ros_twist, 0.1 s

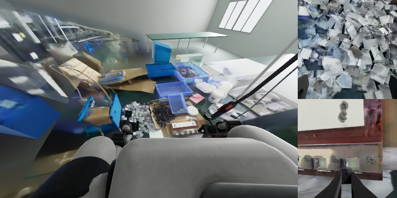R 337 -343 52, 29 30 -91, 6 -95 -30, 11. L 387 191 104, 76 -7 -65, -9 -100 0, 89. Base. Camera 62 60 694, 70 0 -72, 0 -100 0

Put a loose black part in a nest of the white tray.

right_twist: {linear: {x: -0.002, y: 0.011, z: -0.037}, angular: {x: 0.04, y: 0.03, z: 0.01}}
right_gripper: {position: 0.007}
left_twist: {linear: {x: 0.000, y: 0.000, z: 0.000}, angular: {x: 0.00, y: 0.00, z: 0.00}}
left_gripper: {position: 0.089}
cmd_vel: {linear: {x: 0.000, y: 0.000}, angular: {z: 0.00}}
